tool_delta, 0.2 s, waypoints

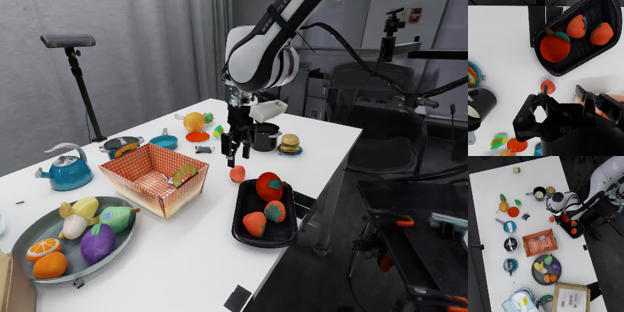R 8 365 619, -5 99 -9, -57 -10 -81, 72. Camera 459, -1 49 87, 100 2 0

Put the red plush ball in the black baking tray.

R485480502502503499499
